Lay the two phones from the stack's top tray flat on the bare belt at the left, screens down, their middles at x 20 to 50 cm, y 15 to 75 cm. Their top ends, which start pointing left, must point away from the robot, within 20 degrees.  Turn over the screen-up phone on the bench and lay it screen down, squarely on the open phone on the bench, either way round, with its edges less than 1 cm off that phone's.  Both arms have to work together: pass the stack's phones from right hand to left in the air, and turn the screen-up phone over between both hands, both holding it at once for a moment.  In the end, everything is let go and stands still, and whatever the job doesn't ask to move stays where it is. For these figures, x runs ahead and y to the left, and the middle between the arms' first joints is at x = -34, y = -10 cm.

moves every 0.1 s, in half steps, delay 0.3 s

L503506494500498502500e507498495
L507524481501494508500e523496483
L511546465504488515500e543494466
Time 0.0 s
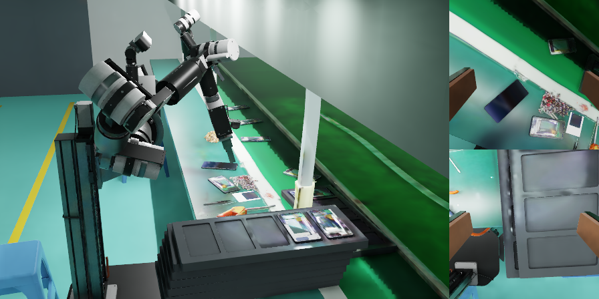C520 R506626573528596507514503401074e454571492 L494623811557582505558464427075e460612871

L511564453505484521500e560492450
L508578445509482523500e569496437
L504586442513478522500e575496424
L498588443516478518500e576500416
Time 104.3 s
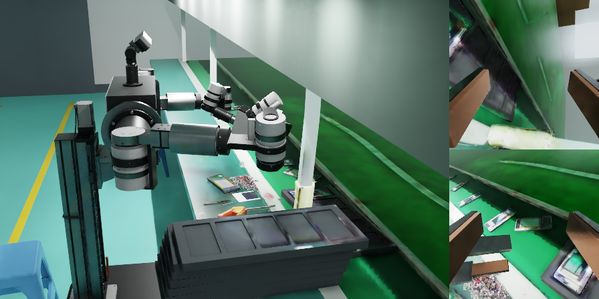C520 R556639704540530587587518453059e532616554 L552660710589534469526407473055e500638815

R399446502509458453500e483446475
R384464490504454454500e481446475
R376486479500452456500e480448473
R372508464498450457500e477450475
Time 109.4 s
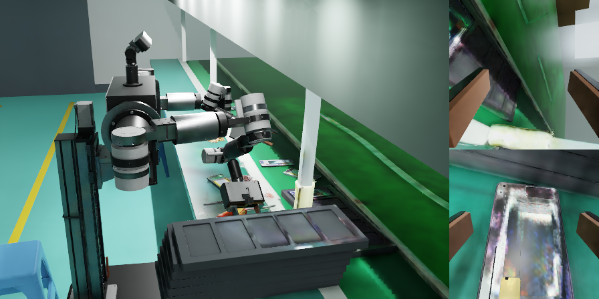C520 R525710617524561424409488462074e528620607 L552660710589534469526407473055e500638815

R498506500
R500506500
R500506500e504526486
R500506500e504532484
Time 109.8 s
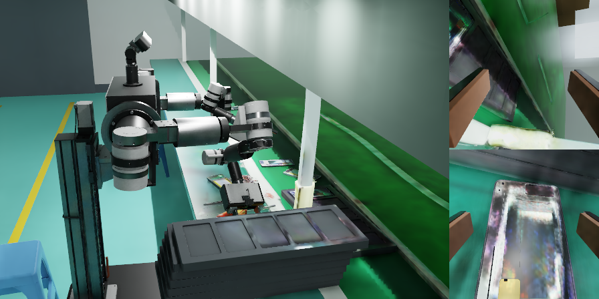C520 R525712617523561424408488462074e529625605 L552660710589534469526407473055e500638815

R498508500
R498506500
R500504500
R500504500e501520490
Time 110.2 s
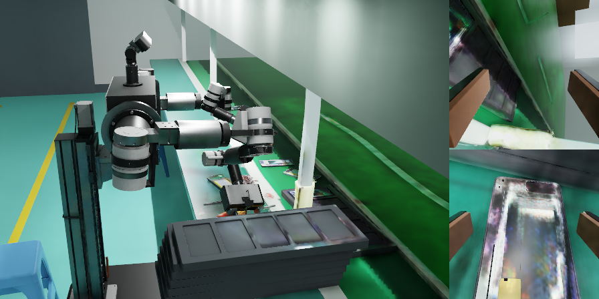C520 R525713617524561424408488462074e529629603 L552660710589534469526407473055e500638815

R500506500e502526488
R498508500
R500504500
R500504500
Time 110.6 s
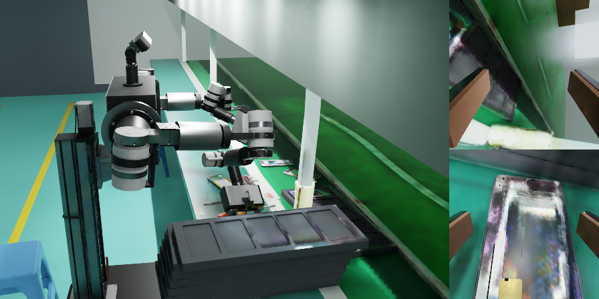C520 R525714617524561424408488462074e529632603 L552660710589534469526407473055e500638815

R500506500e501518490
Re502522488
hold
hold
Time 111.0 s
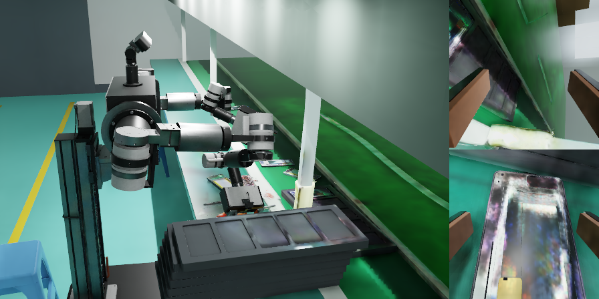C520 R525715617524561424408488462074e529634602 L552660710589534469526407473055e500638815

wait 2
R498502498
R498504498500502500500
R500504500
hold
R500504500e501520492
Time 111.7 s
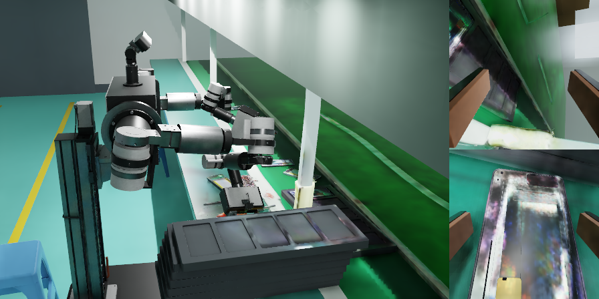C520 R525715617523561424408488462074e530637601 L552660710589534469526407473055e500638815

R500506500e499524490
R498506500
R500504500
hold
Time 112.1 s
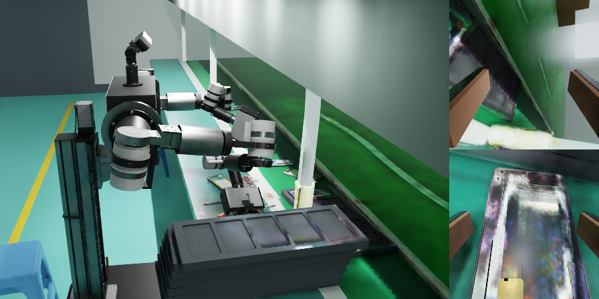C520 R525716617523561424408488463074e529638600 L552660710589534469526407473055e500638815

R500502500
R500504500e499516494
R500504500e499520492
R498504500
